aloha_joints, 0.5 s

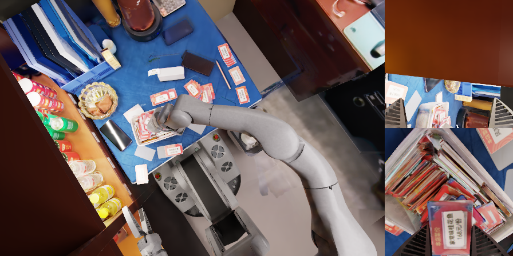R joints 7 -17 -109 -63 -56 49 19, 634 19 103, 28 26 -92, -50 86 9, 57. L joints 154 -18 -14 -163 -98 21 25, 357 262 220, 92 0 -39, 39 2 92, 119. Camera 432 -63 1080, 8 -6 -100, -56 -83 0
[2.688, -0.321, -0.236, -2.838, -1.711, 0.361, 0.439, 0.99, 0.125, -0.293, -1.897, -1.103, -0.984, 0.859, 0.334, 0.47]

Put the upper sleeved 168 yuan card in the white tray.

[2.688, -0.321, -0.236, -2.838, -1.711, 0.361, 0.439, 0.99, 0.119, -0.289, -1.898, -1.097, -0.988, 0.854, 0.333, 0.45]
